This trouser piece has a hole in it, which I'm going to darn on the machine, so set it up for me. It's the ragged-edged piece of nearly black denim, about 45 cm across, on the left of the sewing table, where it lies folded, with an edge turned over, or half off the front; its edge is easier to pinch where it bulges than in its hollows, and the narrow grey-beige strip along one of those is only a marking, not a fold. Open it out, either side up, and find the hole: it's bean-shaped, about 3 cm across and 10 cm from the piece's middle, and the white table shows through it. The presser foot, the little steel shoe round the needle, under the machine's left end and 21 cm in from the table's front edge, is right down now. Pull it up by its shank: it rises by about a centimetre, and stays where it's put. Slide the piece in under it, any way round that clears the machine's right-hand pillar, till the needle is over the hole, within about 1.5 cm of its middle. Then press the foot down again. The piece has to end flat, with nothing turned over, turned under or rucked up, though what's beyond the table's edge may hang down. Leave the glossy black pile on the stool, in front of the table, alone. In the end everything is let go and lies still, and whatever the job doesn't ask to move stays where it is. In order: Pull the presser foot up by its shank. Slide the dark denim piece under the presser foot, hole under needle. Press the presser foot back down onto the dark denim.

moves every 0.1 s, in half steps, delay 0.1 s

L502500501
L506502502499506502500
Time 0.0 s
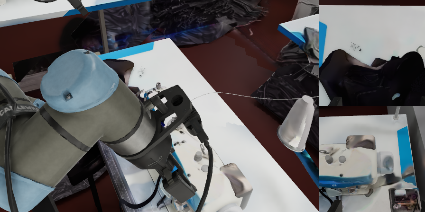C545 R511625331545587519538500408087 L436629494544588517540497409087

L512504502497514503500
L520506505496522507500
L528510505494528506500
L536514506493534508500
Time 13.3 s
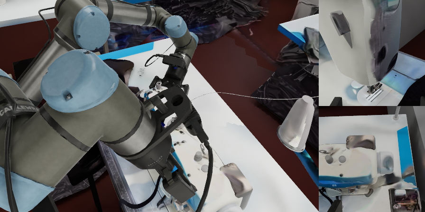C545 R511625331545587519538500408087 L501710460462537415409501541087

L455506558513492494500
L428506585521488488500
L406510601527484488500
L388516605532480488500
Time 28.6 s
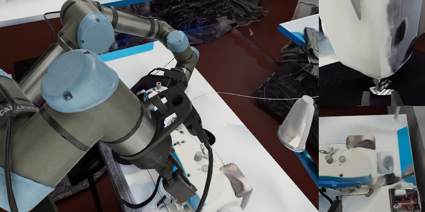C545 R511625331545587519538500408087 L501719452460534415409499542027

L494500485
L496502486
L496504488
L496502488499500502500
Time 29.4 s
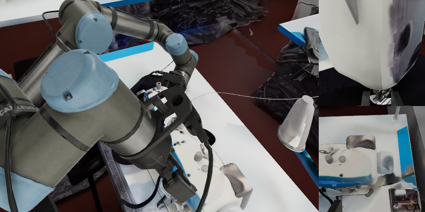C545 R511625331545587519538500408087 L499720448459532415410499543027

L498500493
L498502495
L498502493
L498500493
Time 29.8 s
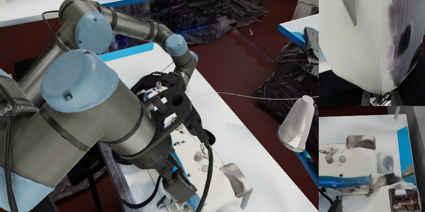C545 R511625331545587519538500408087 L498720447459532415410500544027

L498500493
L498500493
L498500493
L500500494499500502500
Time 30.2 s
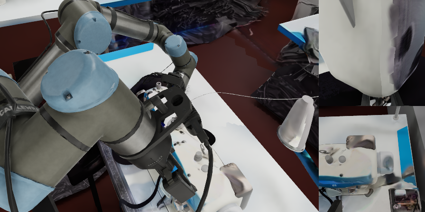C545 R511625331545587519538500408087 L498720446459532415410500544027

L500500494
L498502493
L498504495
L499502497498502499489
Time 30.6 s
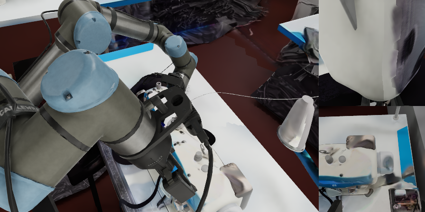C545 R511625331545587519538500408087 L497720445459531415410500544027

L501500498498502499489
L501500498500500500490
L499504497
hold
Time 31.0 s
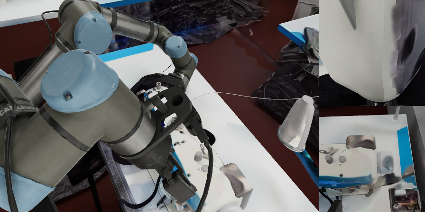C545 R511625331545587519538500408087 L497720444458531415410500544016

hold
hold
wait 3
L500500500500500500483
L500500500500500500483
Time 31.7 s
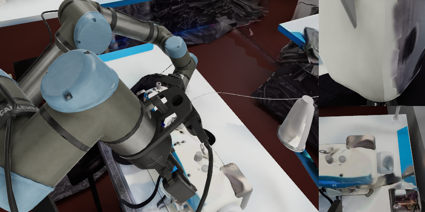C545 R511625331545587519538500408087 L497720444458531415410500544016

L500500500500500500483
L500500500500500500489
L500500500500500500489
L500500500500500500489
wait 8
L500502500
L500506500
L500508500
L500510500
L500510500
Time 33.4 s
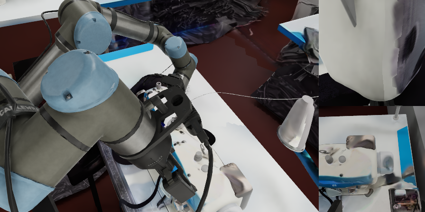C545 R511625331545587519538500408087 L497720444458531415410500544011

L500510500
L500510500
L500510500
L500510500
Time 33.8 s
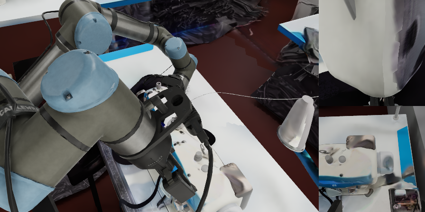C545 R511625331545587519538500408087 L497721444458531415410500544011

L500510500
L500510500
L500510500
L500510500
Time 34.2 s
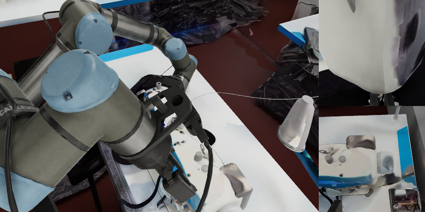C545 R511625331545587519538500408087 L497722444458531415410500544011

L500510500
L500510500
L500510500
L500508500
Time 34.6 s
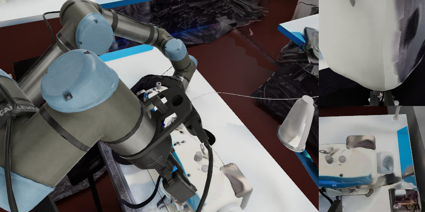C545 R511625331545587519538500408087 L497723444458531415410500544011

L500506500
L500500500
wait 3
L500500500500500500515
L500500500500500500515
L500500500500500500515
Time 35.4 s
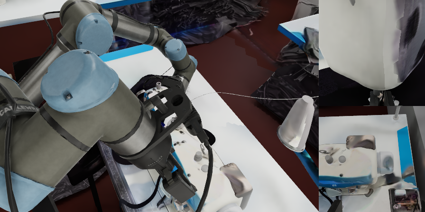C545 R511625331545587519538500408087 L497723444458531415410500544014

L500500500500500500507
hold
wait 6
L505498510
L510496520
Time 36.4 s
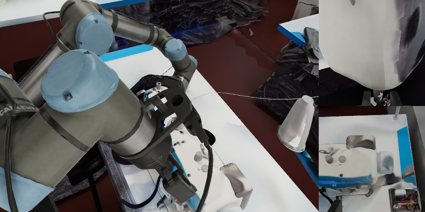C545 R511625331545587519538500408087 L497723444458531415410500544026

L513496530
L512498532
L512496532
L513496530
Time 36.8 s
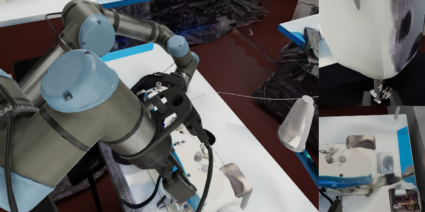C545 R511625331545587519538500408087 L500722449459532415410500544026

L512498527
L519474543504498499505
L528448560507494498505
L533428570517486493519
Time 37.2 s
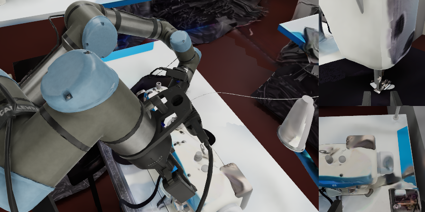C545 R511625331545587519538500408087 L503719456459533415410500543028

L534426567525480489515
L531426563529478489528
L531426563529478489516
L520452541519486494514
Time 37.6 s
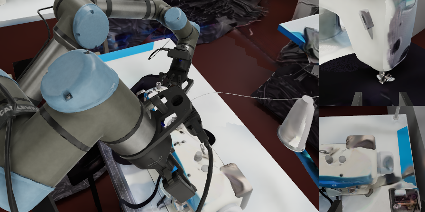C545 R511625331545587519538500408087 L509705468471547417405500532051

L509478518510492497500
hold
hold
hold
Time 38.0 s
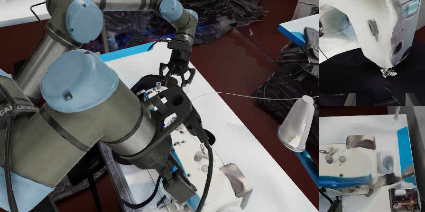C545 R511625331545587519538500408087 L511701471477553419404500527059

hold
hold
hold
hold
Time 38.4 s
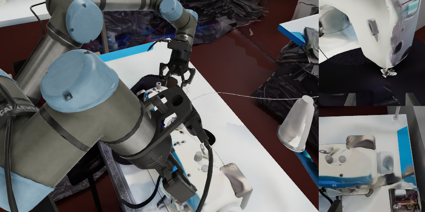C545 R511625331545587519538500408087 L511701471477553419404500527059

hold
hold
hold
hold
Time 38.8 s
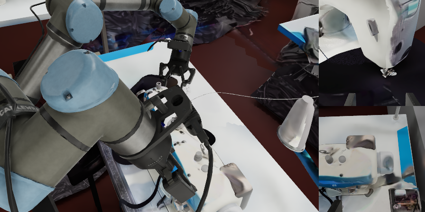C545 R511625331545587519538500408087 L511701471477553418404500527059

hold
hold
hold
hold
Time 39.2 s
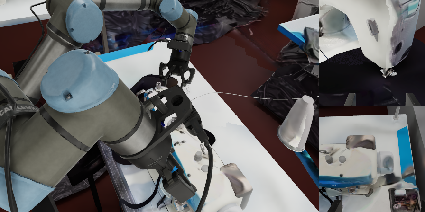C545 R511625331545587519538500408087 L511701471477553418404500527059

done
